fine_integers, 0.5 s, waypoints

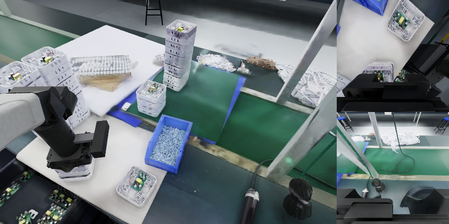R 343 -274 229, 75 2 -66, 2 -100 -1, 74. L 176 418 87, 4 -7 -100, -84 -55 0, 21. Camera 82 59 585, 61 31 -73, 47 -88 2
34305,-27413,22891,-28518,-197,-12827,7400,17620,41782,8655,27241,-14714,1104,2150

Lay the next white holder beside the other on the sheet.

34297,-27413,22875,-28522,-197,-12818,7400,17907,41925,6833,27340,-14598,1152,0
